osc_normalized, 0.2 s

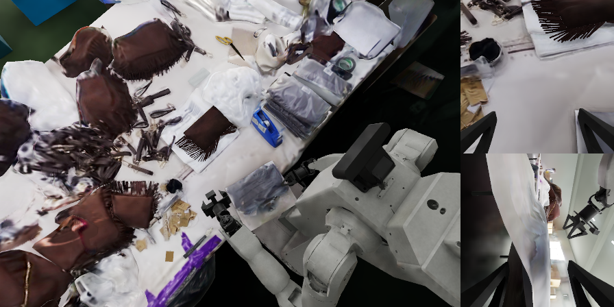R 213 -21 14, 28 96 -4, 3 3 100, 67. L 435 287 142, 71 -21 -67, -28 -96 0, 89. Camera 260 341 1421, 19 -21 -96, -75 -66 -1

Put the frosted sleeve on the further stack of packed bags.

[0.015, 0.059, 0.000, 0.008, -0.003, -0.002, 0.00, 0.000, 0.000, 0.000, 0.000, 0.000, 0.000, -0.99]
